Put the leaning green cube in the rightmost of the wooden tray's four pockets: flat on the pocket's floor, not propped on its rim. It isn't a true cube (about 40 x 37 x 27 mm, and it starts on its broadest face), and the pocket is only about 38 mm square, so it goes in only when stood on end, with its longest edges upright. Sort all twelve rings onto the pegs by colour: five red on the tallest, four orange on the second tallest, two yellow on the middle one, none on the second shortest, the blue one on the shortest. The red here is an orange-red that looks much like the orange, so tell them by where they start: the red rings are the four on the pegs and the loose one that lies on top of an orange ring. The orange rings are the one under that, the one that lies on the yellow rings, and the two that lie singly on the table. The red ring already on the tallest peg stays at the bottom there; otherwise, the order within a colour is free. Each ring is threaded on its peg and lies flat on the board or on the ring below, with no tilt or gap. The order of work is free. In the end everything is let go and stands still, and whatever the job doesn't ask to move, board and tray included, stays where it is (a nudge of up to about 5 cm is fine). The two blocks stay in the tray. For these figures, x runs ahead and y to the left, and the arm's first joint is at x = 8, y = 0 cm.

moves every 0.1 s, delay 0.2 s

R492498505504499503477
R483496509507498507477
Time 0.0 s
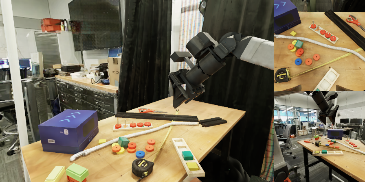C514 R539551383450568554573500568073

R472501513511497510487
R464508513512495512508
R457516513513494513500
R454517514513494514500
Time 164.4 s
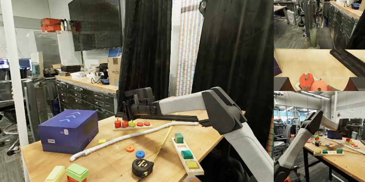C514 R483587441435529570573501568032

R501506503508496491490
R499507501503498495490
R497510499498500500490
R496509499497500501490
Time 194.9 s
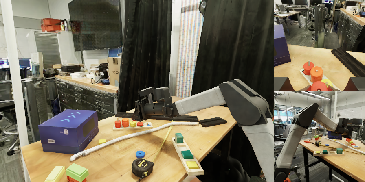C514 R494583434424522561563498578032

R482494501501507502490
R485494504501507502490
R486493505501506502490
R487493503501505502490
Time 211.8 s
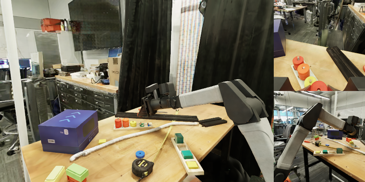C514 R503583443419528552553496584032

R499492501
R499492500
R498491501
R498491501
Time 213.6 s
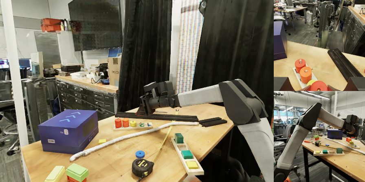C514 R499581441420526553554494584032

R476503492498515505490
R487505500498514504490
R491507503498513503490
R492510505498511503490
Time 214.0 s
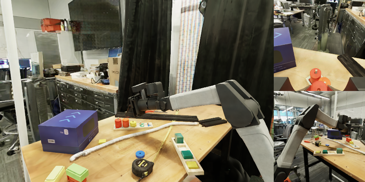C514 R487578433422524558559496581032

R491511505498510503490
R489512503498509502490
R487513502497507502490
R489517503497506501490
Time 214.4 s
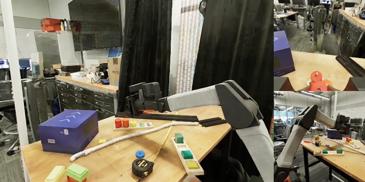C514 R485578433426522563564497576032

R491522507497506500490
R492528509496506499490
R491529510496505499490
R492528507496504499490
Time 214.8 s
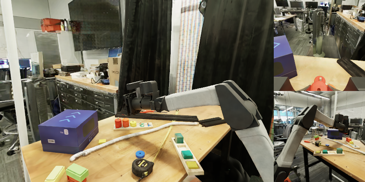C514 R482575432428520566567498574032

R494526505496503499490
R495524504497503499490
R496523504497503499490
R496523504497503499490
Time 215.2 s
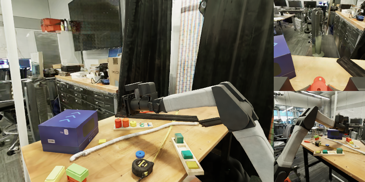C514 R481576433428520567568498573032

R496523504497503499490
R496521504497502499490
R498515502
R499505501
R500496501
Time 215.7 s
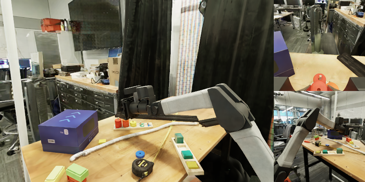C514 R480581434430522568569499572032

R500495500
R500496500
R501496500
R500497499
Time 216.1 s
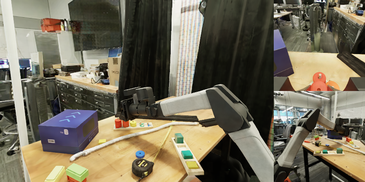C514 R480583434431523568570500571032

R500497499
R500497500
R500497500
R501497500
R500497499
R500497500
R500497499
R501498500
R501498500
R500498500
R500494501501500500490
R500490502503500501490
R497490504
R495492506503500501490
R493494508
R492503509502500500490
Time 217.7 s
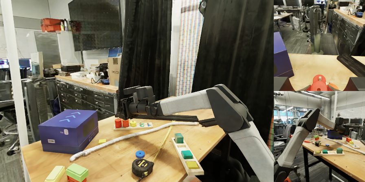C514 R479580435430520569570500571032

R491516510
R490528511498500497490
R491537510497500495490
R492539508497500495490
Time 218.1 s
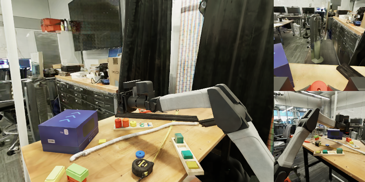C514 R477572437429514569570500571032

R494536507497500495490
R495532506497500496490
R494527505495501499490
R493525503492501502490
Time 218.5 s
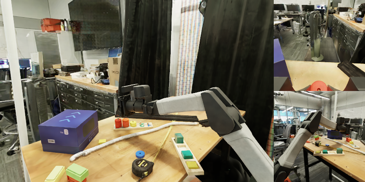C514 R475578439430516569570500571032

R496524505498500496490
R499526507505498489490
R498527505500499494490
R495527501492501502490
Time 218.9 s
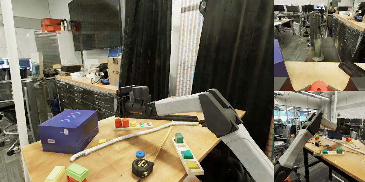C514 R474579440429516569570501571032

R497525503496501498490
R500522506503499491490
R498520504499500496490
R496520501492501503490
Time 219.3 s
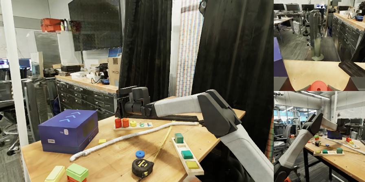C514 R473581440430516569570500571032

R498523502496500498490
R500524505503499491490
R499525503499500495490
R496525501492501502490
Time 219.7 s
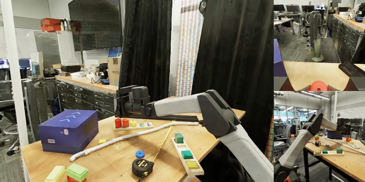C514 R473580441429515569570500571032

R495525500490502504490
R498525503497500497490
R501525506505499490490
R501524506506498489490
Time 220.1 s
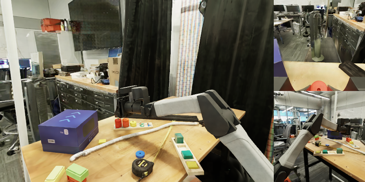C514 R473580441429516569570502571032

R499524504501499493490
R497526502495500499490
R497525502494501500490
R497525502494501499490
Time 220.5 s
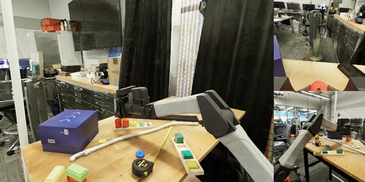C514 R473581441430516569569495572032

R498524502496501499490
R498523502496500498490
R499524501496500498490
R499524501496500498490
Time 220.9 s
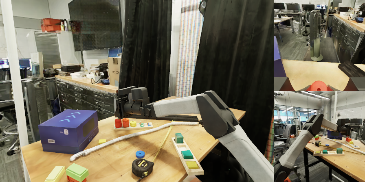C514 R473581441430516569570498572032

R499522502497500498490
R500516501498500498490
R500509500
hold
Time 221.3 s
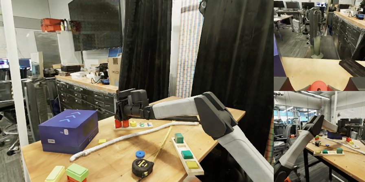C514 R472586442430519569570499572032

hold
hold
R501501500500500500514
R501501500500500500512
R501495500500500500510
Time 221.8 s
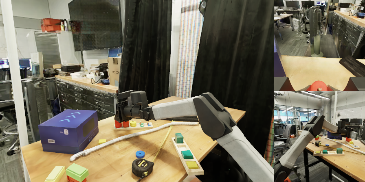C514 R472587442430519569570499572032

R501490499501500501500
R501476499503500503500
R501464499505500505500
R502453498506500506500
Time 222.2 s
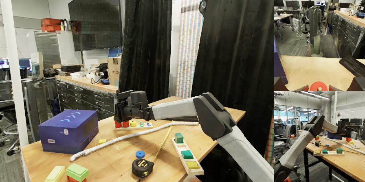C514 R472587442430519569570499572043

R502441496507500508500
R506441489507500507508
R510442482506499506507
R516455470503498503505
R519472462500498500500
R514483467
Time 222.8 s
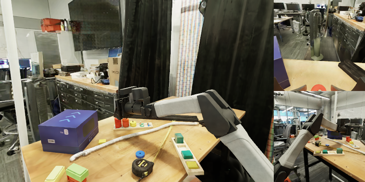C514 R474581440430517569570499572051

R513491467498497498500
R516494466497497498500
R521496461496497497500
R516487470
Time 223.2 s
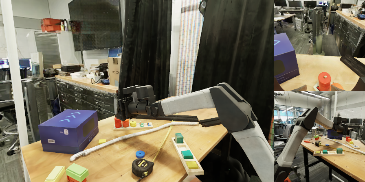C514 R478579430428520567568499573051

R514485469499498499500
R516489466498497497500
R521498459496497495500
R517496468496497496500
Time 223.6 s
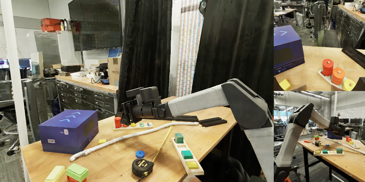C514 R484582420428527564567499575051

R517497468496497496500
R519499466496497495500
R524505458495497494500
R518501466496497495500
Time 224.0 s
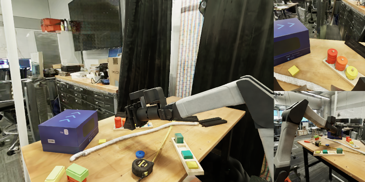C514 R489584410428533561564499576051

R517499467496497495500
R519500466496497495500
R524505459495496494500
R519502467496497495500
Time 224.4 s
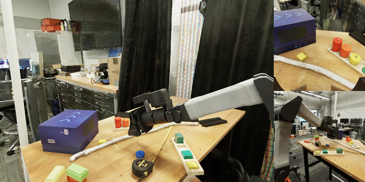C514 R494587400428540557562499579051

R516501470496497496500
R515501473497497496500
R517504471496497496500
R515502474497497496500
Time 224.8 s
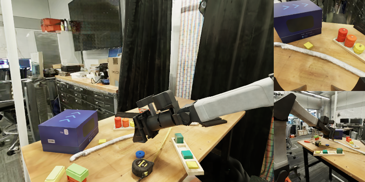C514 R499589391428545553559499581051

R511502479497497497500
R509503484498498497500
R507504486498498497500
R507504487498498497500
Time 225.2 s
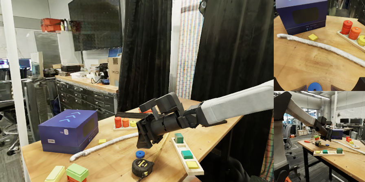C514 R502591385429549550557500582051

R506500489
R504500492
R502500494499499499500
R501501496
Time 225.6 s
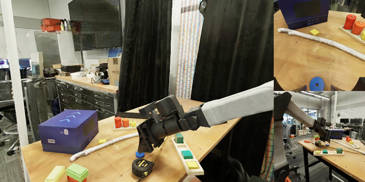C514 R503594382430553548556500583051

R500500496
R500500496
R500500496
R501500496
R501500497
R501500497
R501500498
R501499498
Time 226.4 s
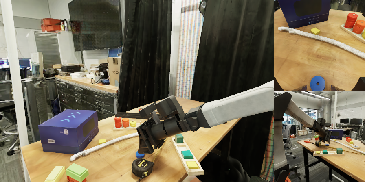C514 R503595381430553547556500583051

R501499498
R501498499
hold
R501498499
R500498500
R500498500
R496500502500500499500
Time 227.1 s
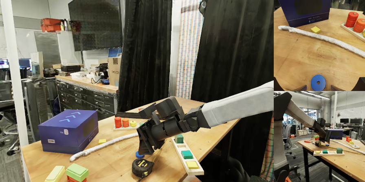C514 R504596381430554547555500583051

R492503505
R492503505
R490505507499500498500
R489506507
R488507508
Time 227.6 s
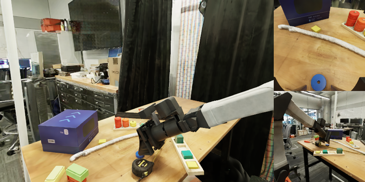C514 R504597381431555546555500583051

R490506506
R491506506499500499500
R491505506
R491505506500500499500
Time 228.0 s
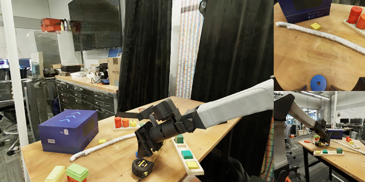C514 R503599381432557545555500583051

R492504506
R492501506
R492499505
R492498505
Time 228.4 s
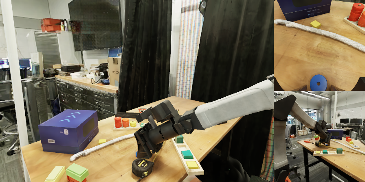C514 R503601381433559545555500583051

R492499505
R492499505
R494499505
R497500503
R498500502
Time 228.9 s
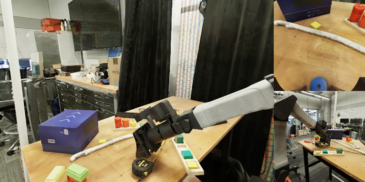C514 R501601382432559545555500583051

R499499502
R499499502
hold
hold
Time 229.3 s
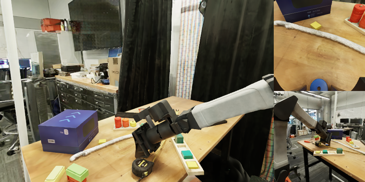C514 R501601383432559545555500583051

hold
R500499500500500500469
R500500500500500500469
R500494500501500501482
R500489500501500502489
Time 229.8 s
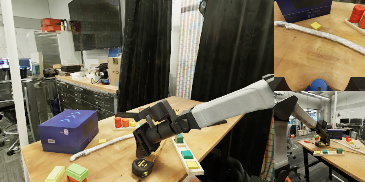C514 R500601383432558545555500583035

R500476500503500505489
R500462500505500508489
R503455503506501510490
R505450508507502511490
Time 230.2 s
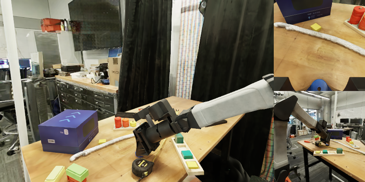C514 R500600383432558545555500584032

R509459520506505510490
R512471531505508507490
R517482540504510505490
R518488543503511504490
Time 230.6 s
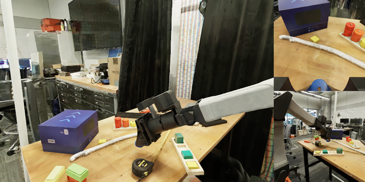C514 R501589386428549550557500582032

R516492541503510504490
R515496542502510503490
R516497542502510502490
R516496543502510502490
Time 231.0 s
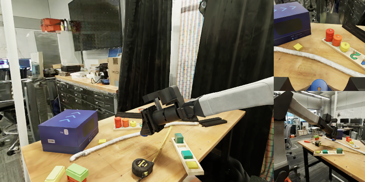C514 R506586399433545559566500575032

R512495531502507502490
R512495531502507502490
R514496534502507502490
R516496541502509502490
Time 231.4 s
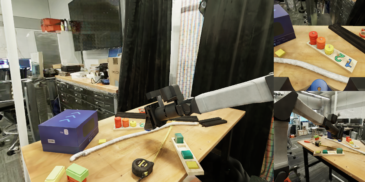C514 R511586411439544565573500568032

R514497533502507502490
R513498532502507502490
R511499531502506502490
R510499533502506501490
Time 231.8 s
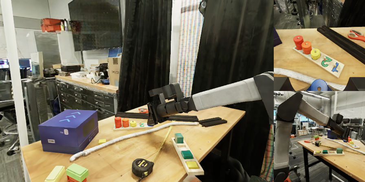C514 R516586422444543571578500562032

R510499527501505501490
R507503522500504501490
R503505517
R501508515499502500490
